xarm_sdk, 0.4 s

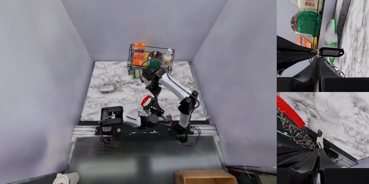R 220 -84 203, 0 1 -100, 70 -71 -1, 3. L 181 -91 185, 85 -52 -5, -14 -14 -98, 1. Camera -162 59 956, 49 -1 -87, -1 -100 1
right.set_servo_cartesian([220.1, -84.2, 202.7, -179.6, -0.4, 44.4])
right.set_gripper_position(31)
left.set_servo_cartesian([180.6, -91.1, 185.1, -93.0, -11.3, -120.6])
left.set_gripper_position(14)

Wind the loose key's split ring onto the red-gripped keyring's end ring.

right.set_servo_cartesian([217.2, -86.1, 204.7, -179.9, -0.1, 44.4])
right.set_gripper_position(0)
left.set_servo_cartesian([177.8, -90.8, 182.0, -88.8, 9.0, -123.2])
left.set_gripper_position(0)
